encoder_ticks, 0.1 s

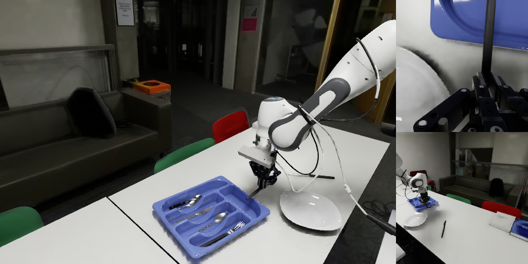R joints -6 22 7 -124 -4 145 98, 555 15 94, -3 0 -100, 100 -6 -3, 11. Camera 205 782 668, 61 -68 -41, -73 -68 3
1983,2297,2130,634,2006,3695,3163,11

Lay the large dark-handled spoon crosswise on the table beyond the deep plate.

1938,2280,2121,600,2012,3728,3077,0
